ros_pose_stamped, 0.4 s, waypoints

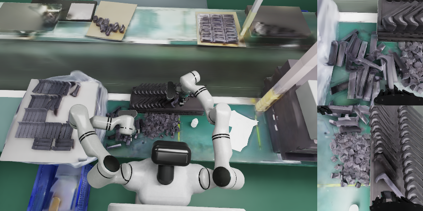R 479 -82 162, 15 6 -99, 99 5 15, 20. L 288 194 83, 26 3 -97, 8 -100 -1, 13. Camera -108 30 1233, 46 2 -89, 6 -100 1
right_pose: {position: {x: 0.4794, y: -0.0818, z: 0.1625}, orientation: {x: 0.684, y: 0.725, z: 0.074, w: 0.034}}
right_gripper: {position: 0.0203}
left_pose: {position: {x: 0.2878, y: 0.1937, z: 0.0826}, orientation: {x: -0.990, y: -0.042, z: -0.131, w: 0.009}}
left_gripper: {position: 0.0129}

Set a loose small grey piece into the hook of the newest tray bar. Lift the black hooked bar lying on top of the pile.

right_pose: {position: {x: 0.4850, y: -0.0837, z: 0.1615}, orientation: {x: 0.876, y: 0.476, z: 0.083, w: 0.009}}
right_gripper: {position: 0.0000}
left_pose: {position: {x: 0.2879, y: 0.1935, z: 0.0825}, orientation: {x: -0.990, y: -0.041, z: -0.131, w: 0.009}}
left_gripper: {position: 0.0000}
